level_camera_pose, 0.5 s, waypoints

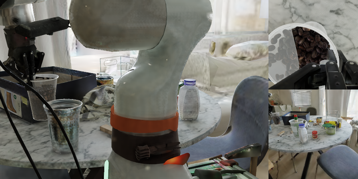R -289 197 820, 7 99 11, -48 13 -87, 4. Camera 353, 0 25 97, 100 0 0
R428549455507599511452513413004

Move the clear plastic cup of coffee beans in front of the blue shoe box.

R427562453506599511452513413000
